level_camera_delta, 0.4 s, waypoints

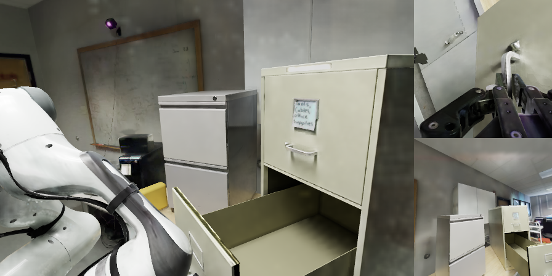R -72 516 474, 15 56 81, 68 -66 32, 12. Camera 738, -1 24 97, 100 5 0

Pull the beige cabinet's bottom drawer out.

R471487472500499502540
